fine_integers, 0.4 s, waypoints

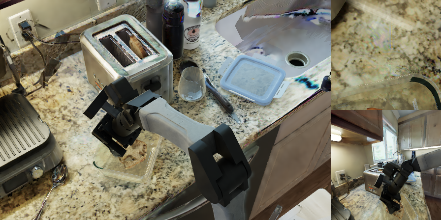R 431 41 47, 49 22 -85, 44 -90 2, 59. Camera -186 355 1025, 51 -38 -77, -60 -80 0
43091,4139,4687,-28438,-6626,-8259,5948

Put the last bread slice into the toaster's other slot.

40983,3561,7731,-23765,-7025,-13887,5735
